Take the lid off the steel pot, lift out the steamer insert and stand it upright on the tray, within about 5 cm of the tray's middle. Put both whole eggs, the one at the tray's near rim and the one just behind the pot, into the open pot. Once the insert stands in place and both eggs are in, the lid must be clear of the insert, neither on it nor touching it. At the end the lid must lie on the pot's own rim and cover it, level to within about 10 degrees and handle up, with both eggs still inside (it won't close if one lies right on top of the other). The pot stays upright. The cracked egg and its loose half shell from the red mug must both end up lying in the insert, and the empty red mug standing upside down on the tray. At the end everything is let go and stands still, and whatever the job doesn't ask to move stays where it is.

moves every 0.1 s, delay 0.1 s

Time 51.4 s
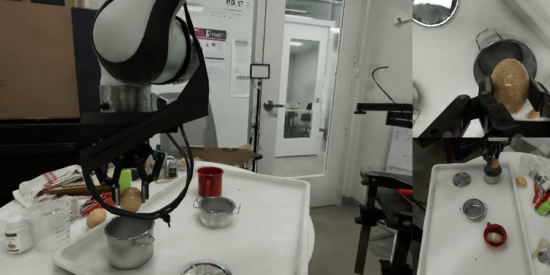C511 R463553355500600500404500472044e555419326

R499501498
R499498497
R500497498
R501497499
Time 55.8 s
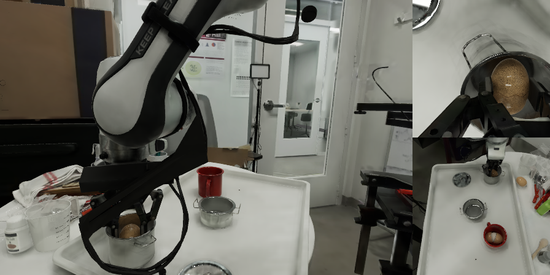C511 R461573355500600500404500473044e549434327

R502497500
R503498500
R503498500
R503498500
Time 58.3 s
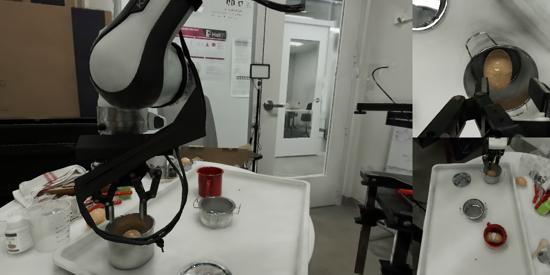C511 R461558354499600498404498472052e553423327

R536495517502495498500
R541507520503496499500
R539512520503497500500
R527521517502498501500
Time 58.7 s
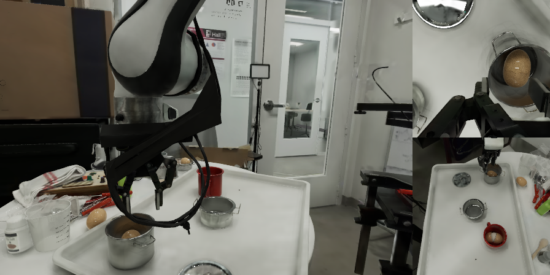C511 R471558357502600499405501469052e555418328

R516528512
R504533508
R495536505
R491531504
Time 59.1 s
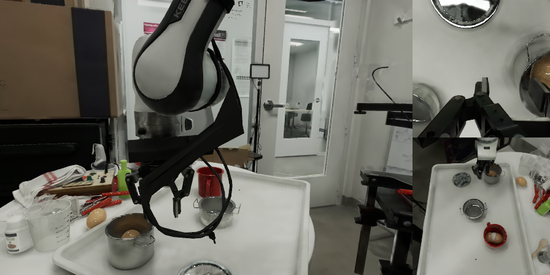C511 R478564359503600499405502468052e555418329

R488529504
R485526505
R485520505
R486516506
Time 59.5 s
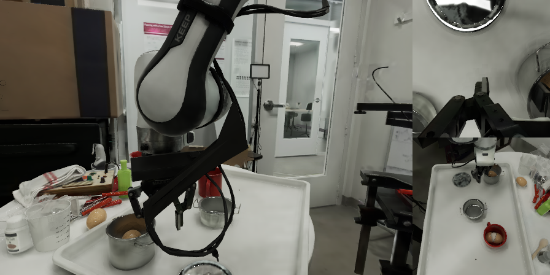C511 R478570358503600499405503467052e553422329

R487512506
R486509504
R485507503
R482506502
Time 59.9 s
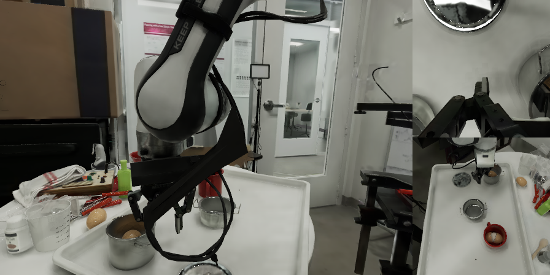C511 R478572358503600500406503467052e553424329

R481505502
R480506501
R480506501
R480507500
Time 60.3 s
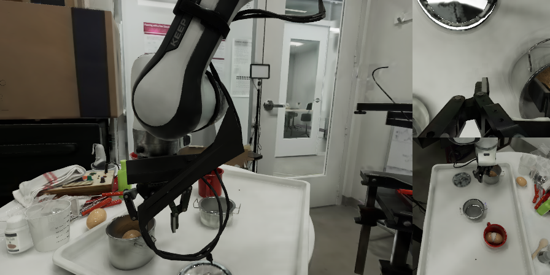C511 R475571358501600500406501467052e552424329

R483508501
R486508501
R488509502
R490508502
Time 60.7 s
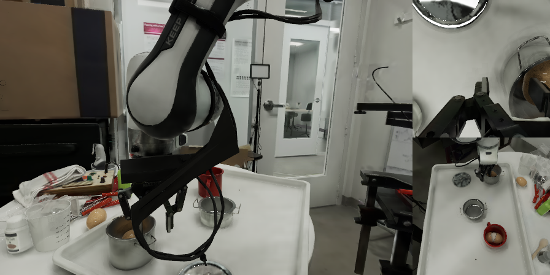C511 R473571357500600499406500466052e552425329

R491508502
R492508502
R495507503
R498507503
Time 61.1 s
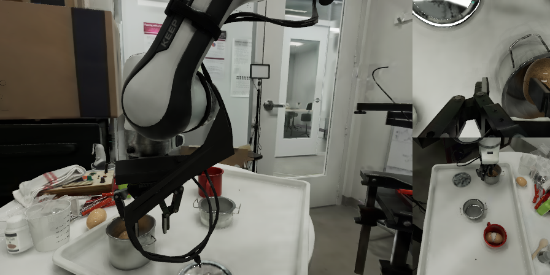C511 R471571357500600499406500467052e551426329

R500506503
R502506502
R502505502
R502505501
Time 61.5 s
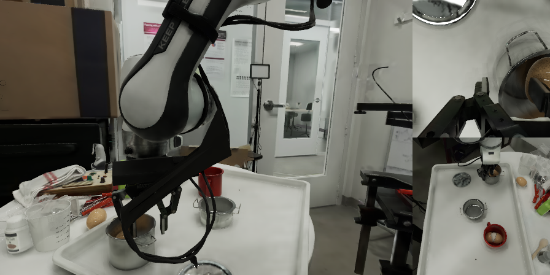C511 R470572358500600499405500468052e551427329

R502503501
hold
R499496501
R498495501
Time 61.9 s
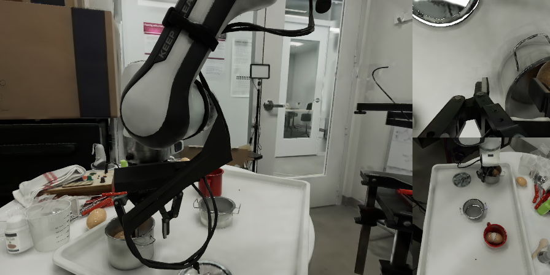C511 R471574358501600500405501468052e551429329

R499495501
R500496501
R501496501
R502496501
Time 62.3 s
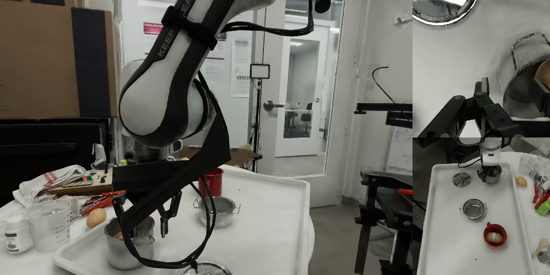C511 R470573358501600500405500468052e551429329

R502497501
R502497501
R503498500
R503499500
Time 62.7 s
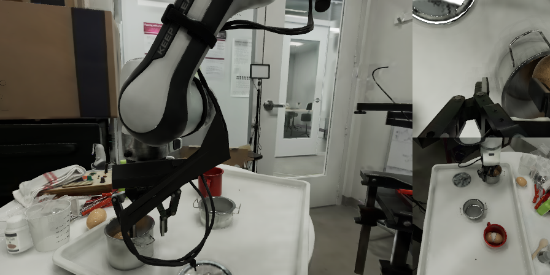C511 R470573358500600500405500468052e551428329

R504500500
R503500500
hold
hold
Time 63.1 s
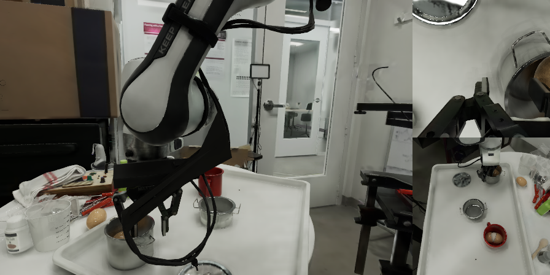C511 R471573358501600499405500468052e551428329

hold
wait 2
R499491500
R499481499
R500466499
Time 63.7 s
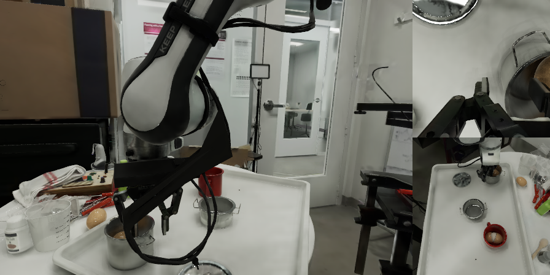C511 R470571358500600500405500468052e552426329

R501454499
R498446503499497502500
R494443507497493504500
R485458514497490506500
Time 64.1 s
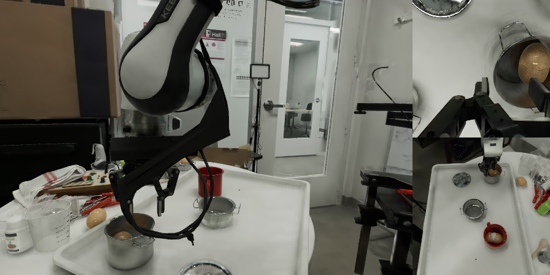C511 R467558360495600500406496465052e555419330

R478475521496489507500
R471490525495488508500
R473500519495491507500
R466508520496491508500
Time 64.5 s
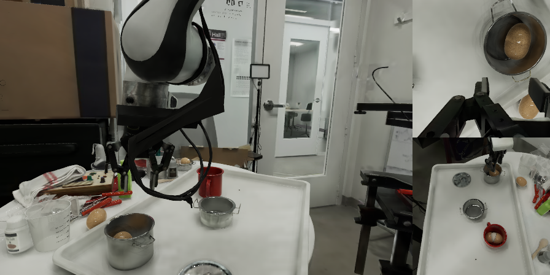C511 R463549366490599498410490457052e558415334

R459516520496490510500
R452521522496489512500
R458522518496492510500
R458524520496493510500
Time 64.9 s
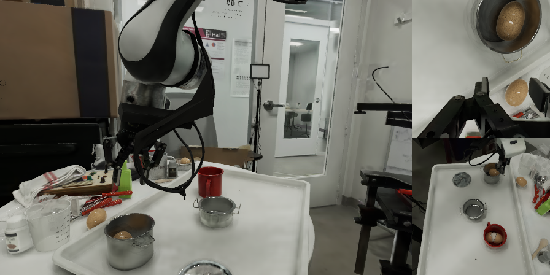C511 R455550372482598495416482448052e557419341

R458524518497493510500
R458524516497493510500
R461523515497493510500
R466521513497494509500
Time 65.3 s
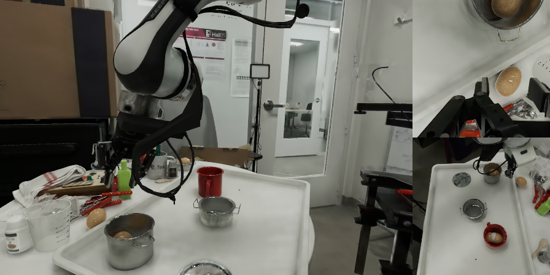C511 R447555378475596492423475441052e554428348

R473517509497496507500
R476516507497497506500
R478515505497498506500
R480515504497498505500
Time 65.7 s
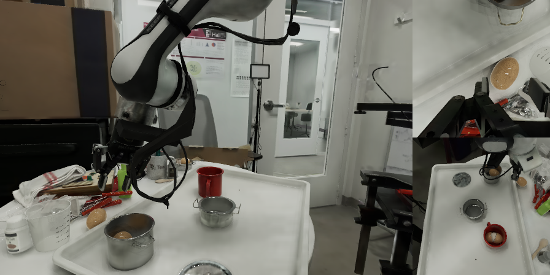C511 R442557381471595490426471439052e553434351

R481515504497498505500
R482515505497498505500
R483515505497498505500
R484515504497499505500
